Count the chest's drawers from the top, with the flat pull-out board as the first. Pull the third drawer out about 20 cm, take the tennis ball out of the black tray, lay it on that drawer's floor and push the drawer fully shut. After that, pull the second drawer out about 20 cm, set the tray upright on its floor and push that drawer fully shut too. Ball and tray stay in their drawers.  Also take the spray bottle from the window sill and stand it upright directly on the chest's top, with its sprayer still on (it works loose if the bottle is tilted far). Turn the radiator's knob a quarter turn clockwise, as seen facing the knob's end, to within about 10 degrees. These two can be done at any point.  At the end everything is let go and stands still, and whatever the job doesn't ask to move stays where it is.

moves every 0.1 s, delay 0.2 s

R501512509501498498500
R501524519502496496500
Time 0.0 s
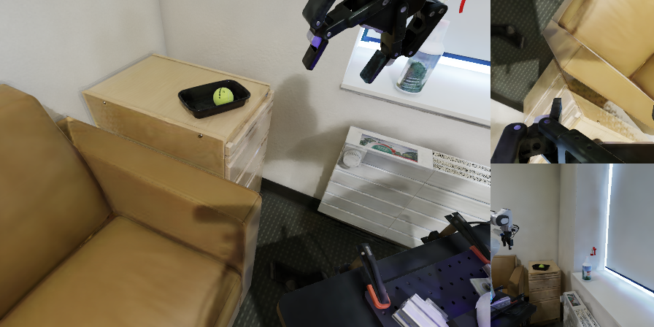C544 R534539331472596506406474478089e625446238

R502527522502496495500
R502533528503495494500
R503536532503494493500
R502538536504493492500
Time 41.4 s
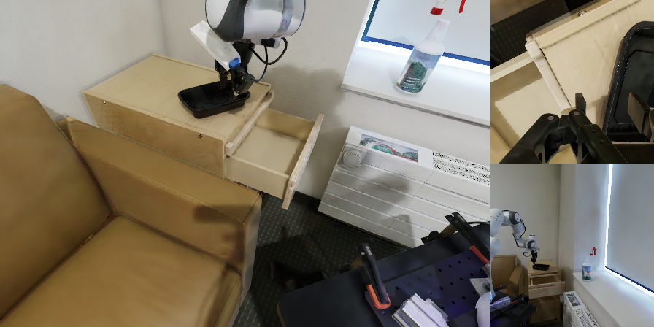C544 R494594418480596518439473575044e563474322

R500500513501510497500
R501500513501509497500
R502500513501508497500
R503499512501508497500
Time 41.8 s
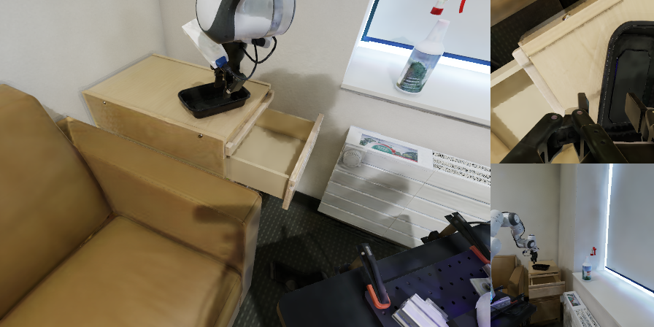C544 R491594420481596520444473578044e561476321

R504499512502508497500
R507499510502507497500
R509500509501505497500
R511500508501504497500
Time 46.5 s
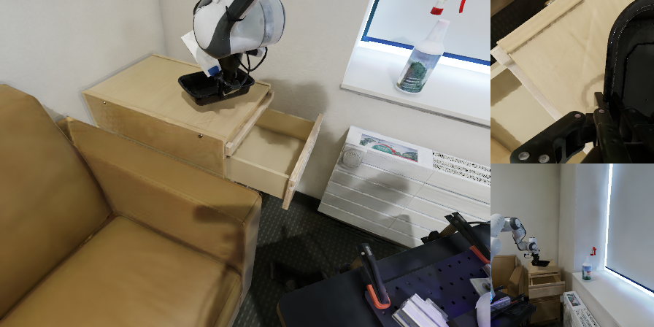C544 R491602426487597522449474582010e557485325

R498501503
R498501503
R498501503
R498501503
R498501503
R498501503
R498501503
R499501503
R499502502
R499502502
R499502502
R499501502
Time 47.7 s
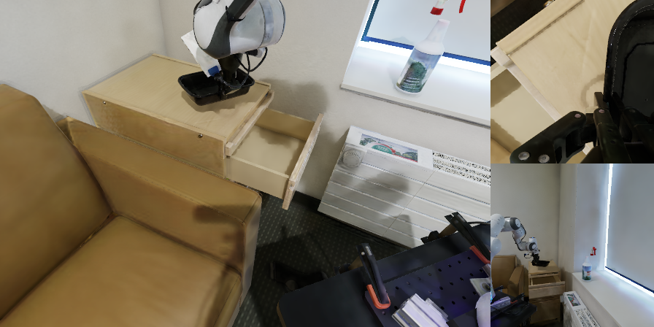C544 R491602426486596522450474582010e557485325

hold
hold
hold
hold
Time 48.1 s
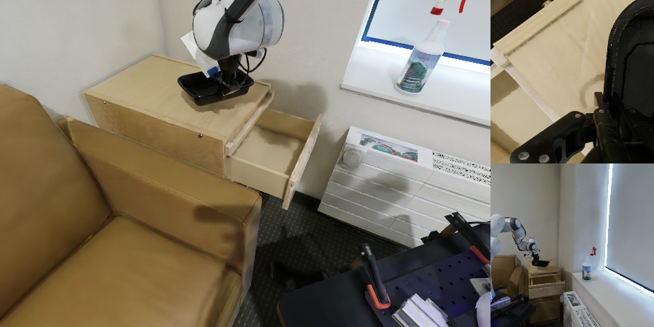C544 R490602427486596523449473582010e557486325

hold
R516500497500496499490
R531500495499492499490
R534500493499492499490
R542497488498491500490
R545493482498489500490
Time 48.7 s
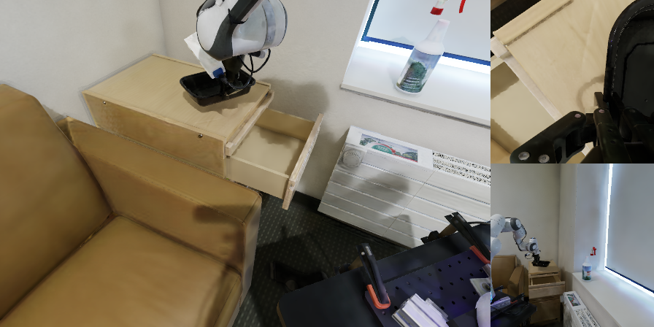C544 R495604429486596523445474579010e559485326

R548491477498487500490
R538490477498490500490
R539490475498489500490
R540491474498488500490
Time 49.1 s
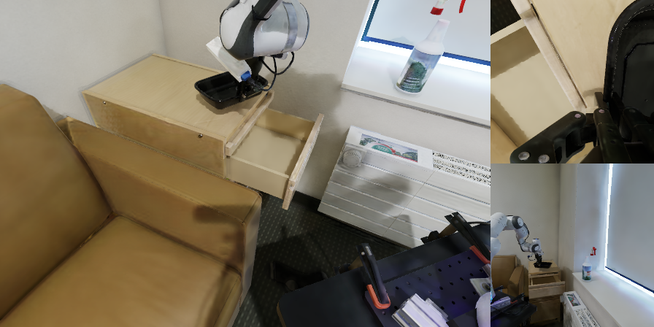C544 R506604429485597521438474574010e565481328

R545492474498487500490
R538492476498489500490
R540491477498489500490
R541491476499488499490
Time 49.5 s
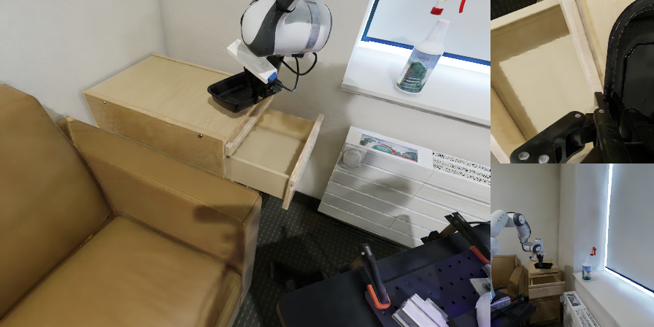C544 R519604426483597517429476566010e573475330

R545491475499487499490
R537491477499489500490
R538493477498489500490
R540494477498488499490
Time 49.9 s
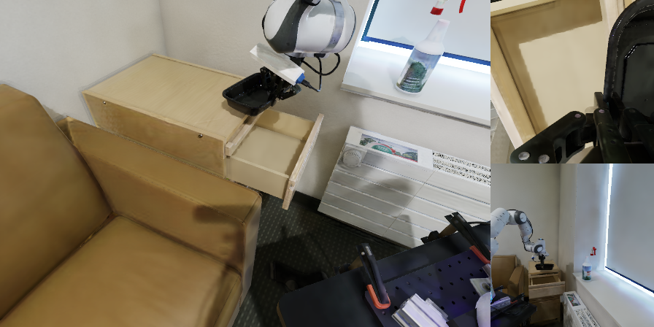C544 R530604424482597515423477559010e579471330

R544496476499487499490
R535496478499490499490
R531506479498491498490
R527516480498491497490
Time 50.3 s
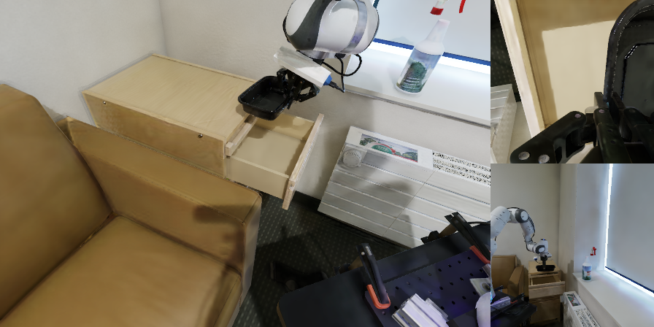C544 R543605422481598511416478550010e587468331

R525524481498491497490
R518535484498493496490
R512543489498495495490
R506546492498496495490
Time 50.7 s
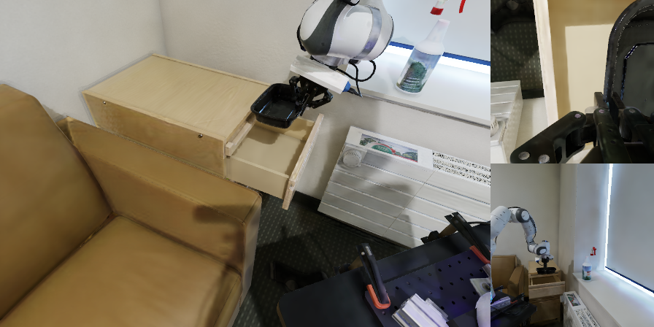C544 R551611419483598508413481545010e590470333

R503549497498497494490
R501550501499497494490
R500548503499498494490
R494548506500499495490
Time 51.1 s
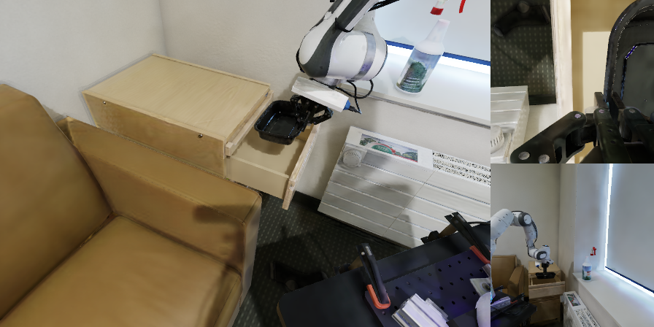C544 R553624416486599504411485543010e588477338

R488547509501499496490
R486540510501500497490
R479537514502500499490
R473534517503500501490
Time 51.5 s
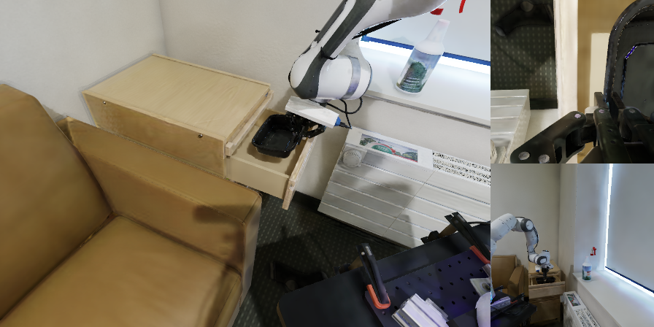C544 R552636417488599503410488542010e585486342

R475527516503500501490
R470528515503500503490
R467529516503501503490
R470525514503501503490
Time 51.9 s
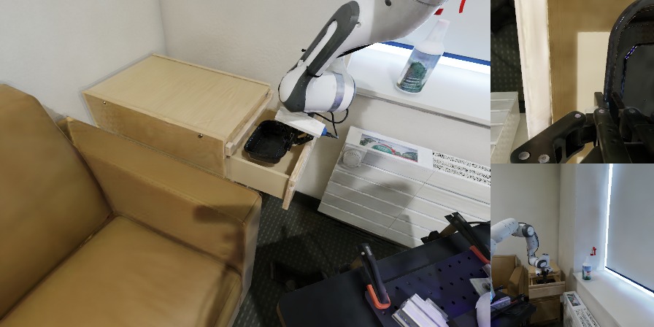C544 R546646420486599505410486541010e582497345

R471528513503501504490
R472530513503501504490
R477528510503501505490
R483526508503501504490
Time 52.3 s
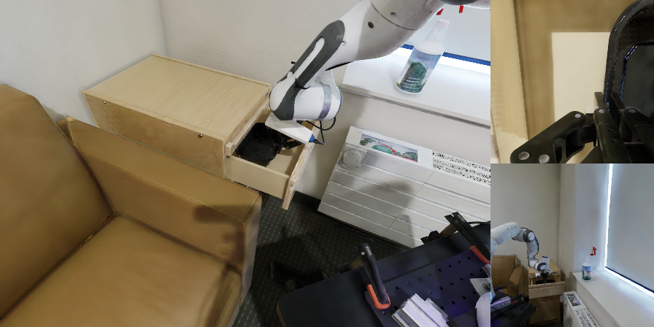C544 R537654424482598507411481541010e581507347

R489519506502501503490
R493512504
R495506503501500501519
R495504500500499501519
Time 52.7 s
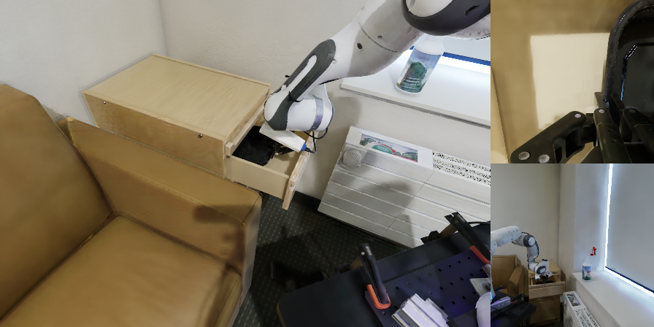C544 R534660426479597510412477542010e580515347

R496503498500499501518
R496502498500499501509
R500485496
R504467494
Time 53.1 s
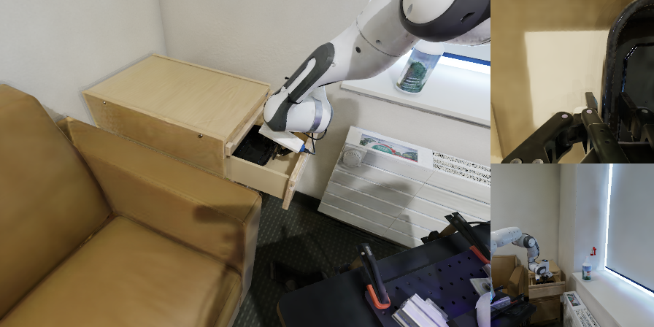C544 R534661427478597510412476542029e581516348

R514448489501495499500
R525431481501491498500
R536423472501485497500
R531439470500488497500
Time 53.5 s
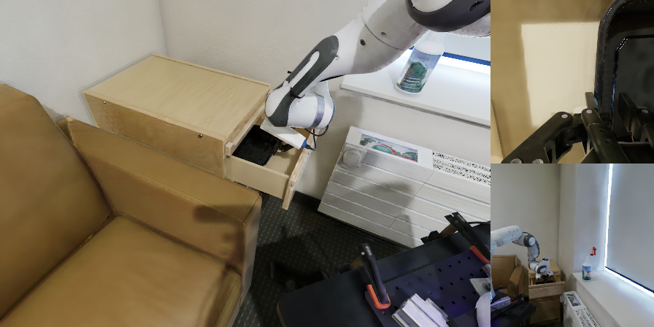C544 R534655429477597512412474540029e583511348

R536440465500485497500
R543447458501482496508
R551448453502478496508
R542461459502483497526
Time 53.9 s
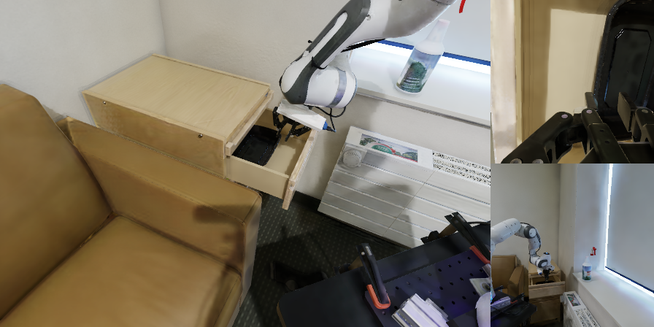C544 R544636426477597512407475527031e591493346

R542473458502485497519
R540484458502485497516e525466485
R541492457503484497507
R531493464502487497500
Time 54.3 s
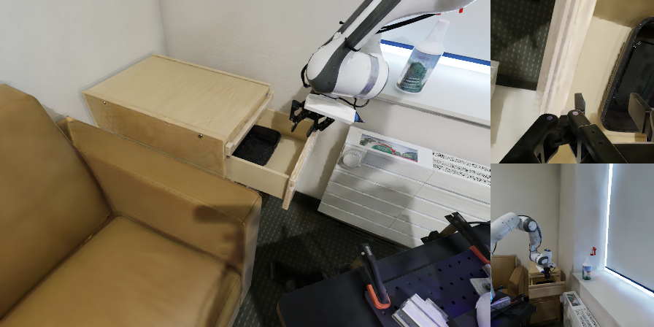C544 R557629419477597511404476511057e601482343

R533493465502487497520
R534493465502486497520
R539494463503485497517
R532493469502488498507
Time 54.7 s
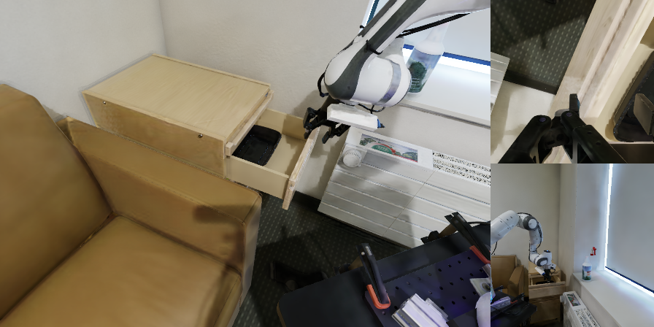C544 R567630412477597510403478498069e608479342

R530502470502487498511
R527510471503486498512
R522512473503486498509
R513524478502488499500
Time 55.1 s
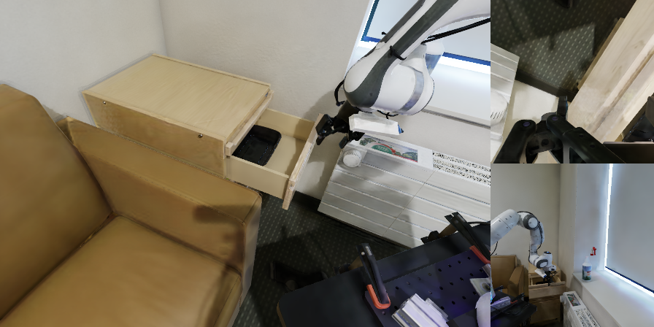C544 R576631407478597510403479488083e614478341

R505535485502489499500
R499539490502491499500
R490541497502492499500
R484540503502492499500
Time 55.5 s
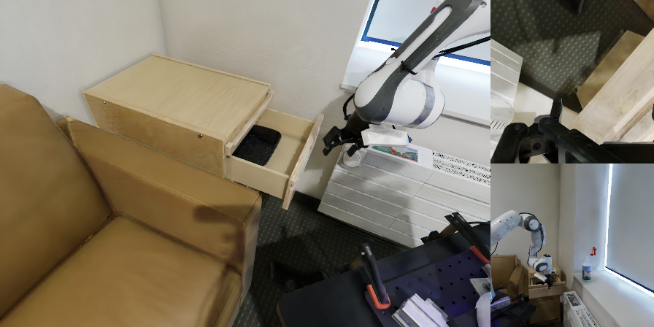C544 R581639402477597510405480476088e618483343

R476528509502494498500
R471517512502496498500
R471508513502497498500
R473502512
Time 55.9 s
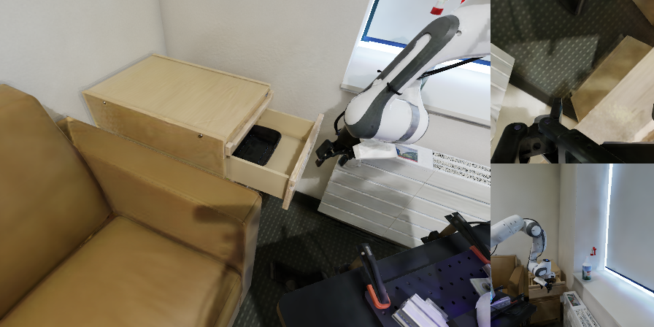C544 R577648402477597509406480472088e616490347

R472500513502497498500
R470500515503495498500
R460499519506491499500
R453499523508488499500
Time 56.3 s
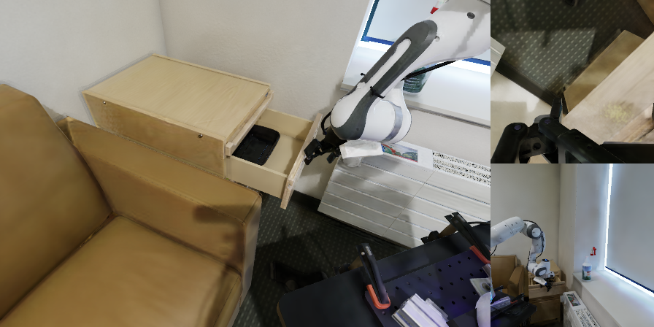C544 R568649407477597511407482467088e609494348

R452498523509486499500
R450498524510485500500
R449498524510484500500
R450499524510484500500
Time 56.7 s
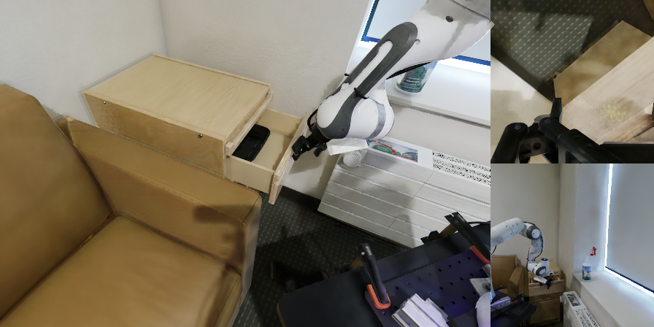C544 R558649412476596515411484457088e604496349

R449499524511484500500
R447498524511484500500
R448498524511484501500
R447498524511484501500
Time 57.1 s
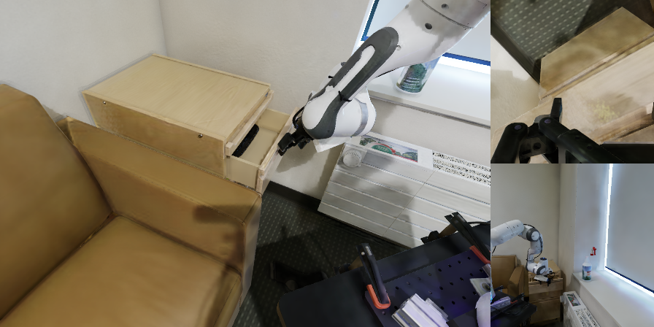C544 R547648419474595519418489443088e599500350

R445498525511484501500
R450498522510486501500
R452498520508490501500
R456497517505493501500
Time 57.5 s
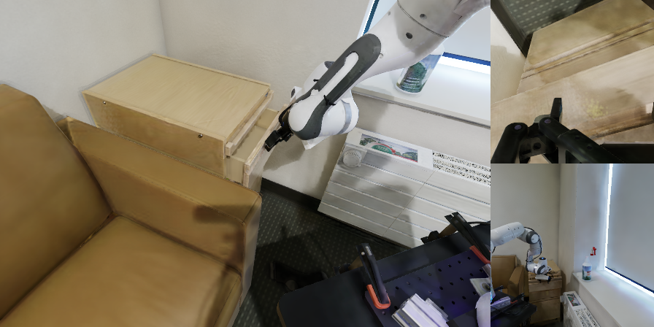C544 R535647426471592524428495431088e594506350

R464497512503495501500
R468497510502496500500
R472496508
R475496507
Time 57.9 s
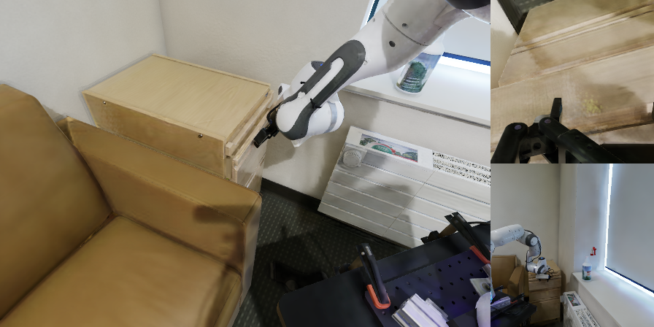C544 R525647431468591527432498427088e589511350

R477496506
R478495505
R479495504
R480494504
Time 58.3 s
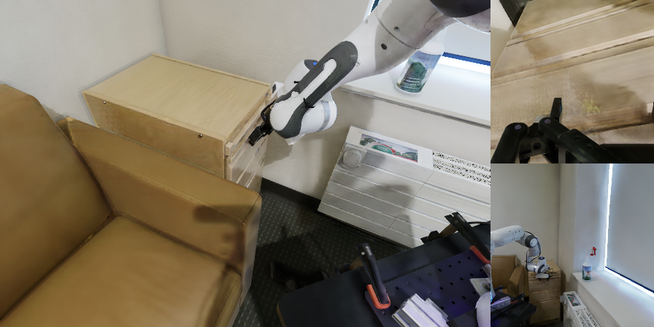C544 R521647433468591527433499426088e588513350

R480494504
R478493505
R478493505
R478492504
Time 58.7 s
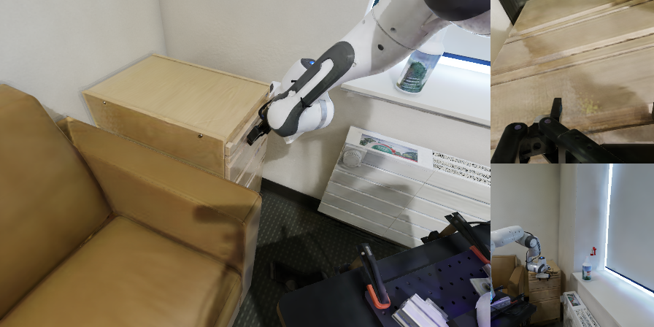C544 R520647434469591526434499425088e587513349

R478491504
R478491504
R478491504
R478491504
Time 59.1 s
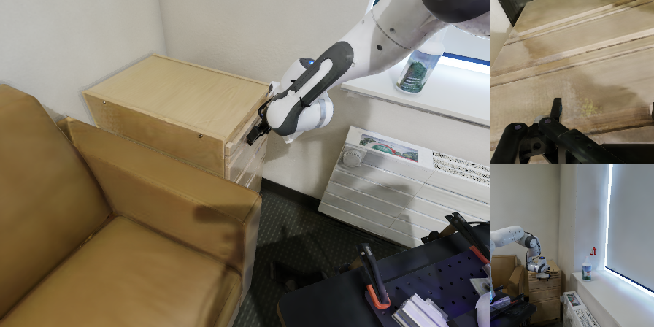C544 R520648434469591526434499425088e586514349

R478491503
R478490503
R493490499501505498500
R507491494501509495500
R509490493501509495500
R522490487501511492500
R535490482500513490500
R542490480500514489500
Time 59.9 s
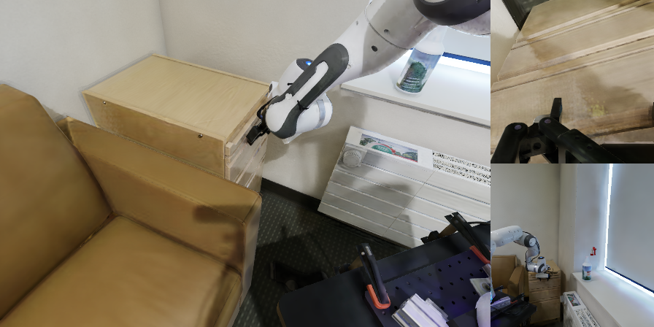C544 R522648434473592529429501429088e582513348

R547490479500517488500
R550489479500519487500
R539488482500515489500
R538489484500516489500
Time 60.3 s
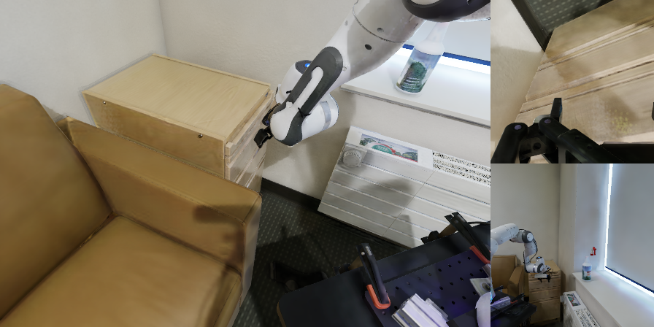C544 R533649432487594532421509439088e575508344

R541490485499518488500
R547492487499521485500
R549493488498523484500
R546494490499524483500
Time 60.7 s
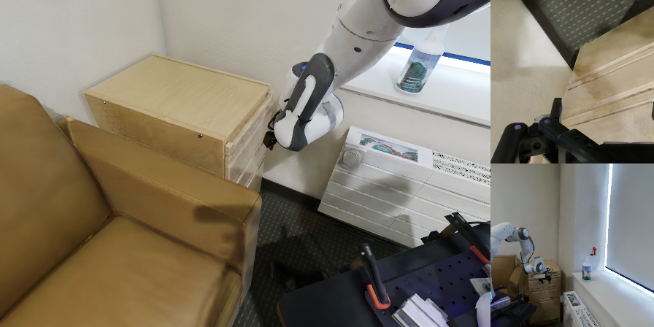C544 R544649430502594533414519452088e565505339

R545496492500524484500
R545499494500524483500
R545501497501524483500
R544502501501523483500
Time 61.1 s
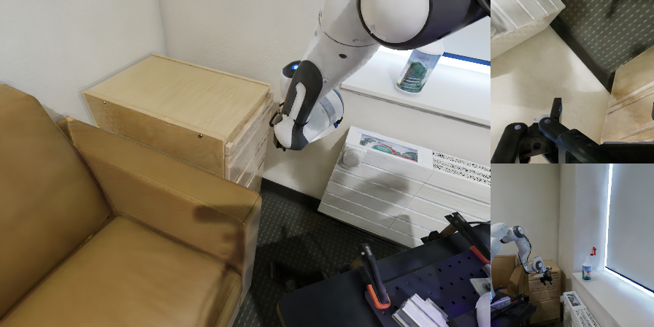C544 R557648427524593529410532471088e556506332

R543502503502523483500
R542502504502523483500
R542502504502523483500
R541502504502523483500
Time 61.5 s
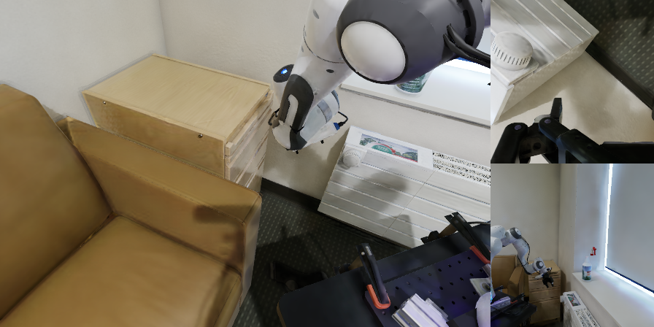C544 R572650426546587520413548492088e551513329

R541501505502523483500
R539501505503522484500
R534501506503520485500
R529501506502517488500
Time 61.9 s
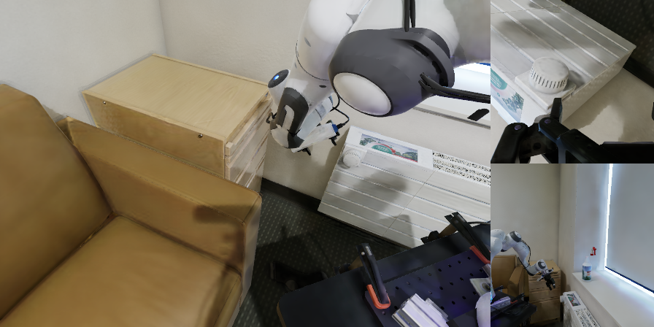C544 R583651426560579509420560508088e552521330

R520500507502512491500
R516498507502511493500
R515496505502510493500e518514512
R514495504502510493500e518511513
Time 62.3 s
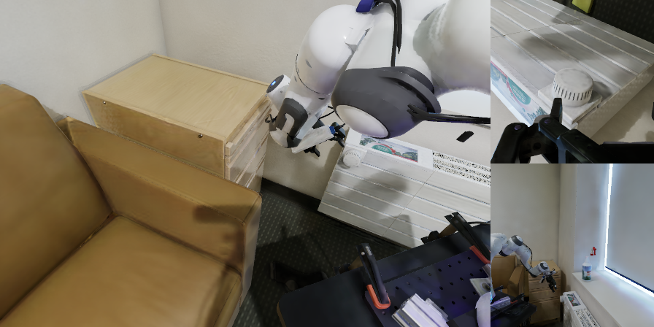C544 R590652426569572501429568518088e555529332

R514495505502509493500
R513494505502508494500
R513494505502508494500
R513494504502508494500
